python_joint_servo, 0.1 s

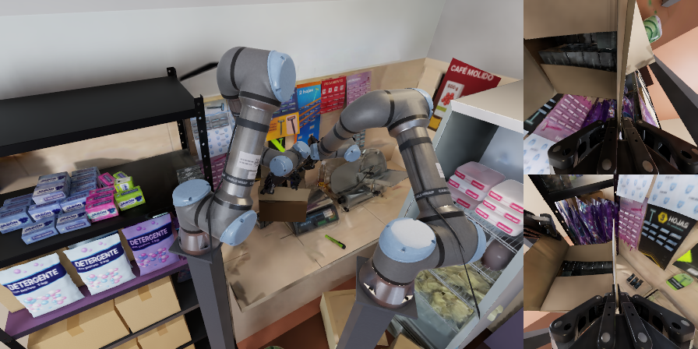R joints -64 -146 -85 -32 132 -73, 628 57 -79, -21 65 -73, 97 23 -8, 4. L joints -106 -119 -130 -31 121 55, 391 193 -74, 0 53 -85, -97 -22 -14, 5. Camera -538 -82 748, 77 23 -60, 29 -96 0
right.servo_j([-1.114, -2.544, -1.482, -0.562, 2.312, -1.267])
right.gripper.move(0.004)
left.servo_j([-1.856, -2.082, -2.260, -0.547, 2.104, 0.966])
left.gripper.move(0.005)

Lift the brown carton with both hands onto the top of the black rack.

right.servo_j([-1.117, -2.492, -1.510, -0.569, 2.309, -1.241])
right.gripper.move(0.000)
left.servo_j([-1.848, -2.011, -2.256, -0.614, 2.103, 0.997])
left.gripper.move(0.000)
